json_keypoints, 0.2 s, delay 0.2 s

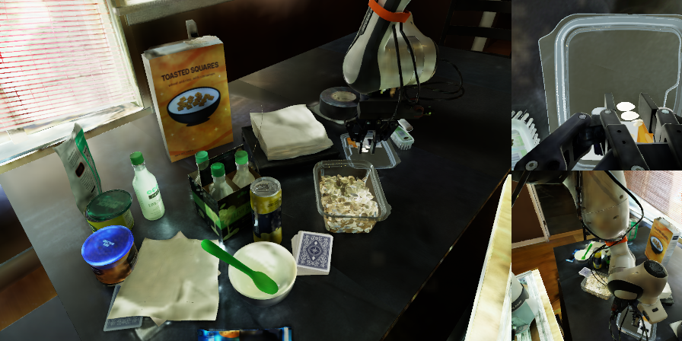R 426 -280 15, 0 0 -100, 84 54 0, 29. Camera 206 496 533, 49 -63 -60, -81 -58 -5
{"arm": {"points": [425.3, -280.0, 134.8, 404.9, -293.3, 14.8, 446.2, -266.6, 14.9]}}

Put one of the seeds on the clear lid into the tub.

{"arm": {"points": [426.0, -280.2, 134.5, 408.3, -290.9, 14.4, 443.5, -268.1, 14.5]}}
